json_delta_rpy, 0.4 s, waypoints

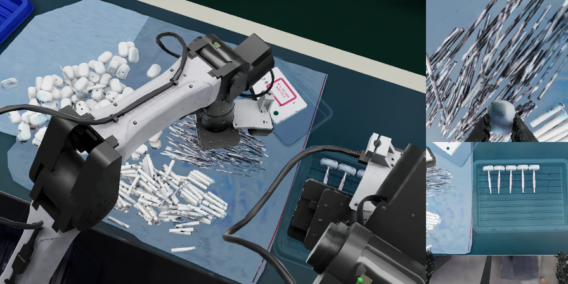R 273 -228 312, 48 -1 -88, -1 -100 1, 94. L 418 5 49, -2 1 -100, -86 -51 1, 19. Camera 66 -131 890, 38 15 -91, 37 -93 0

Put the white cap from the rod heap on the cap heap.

{"right": {"position": {"x": 0.0, "y": 0.1, "z": 0.2}}, "left": {"position": {"x": 15.6, "y": 33.8, "z": 37.8}, "rotation": {"roll": -0.1, "pitch": -0.9, "yaw": -0.1}, "grip": 0.17}}
